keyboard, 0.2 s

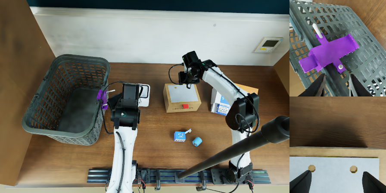R 263 778 606, -3 91 42, 99 -2 11, 61. L -111 647 368, -46 68 57, 36 73 -58, 29. Camera 940, 3 84 54, 100 -4 0

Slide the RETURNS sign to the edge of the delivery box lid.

R> a4 f3 w3 k1 x1
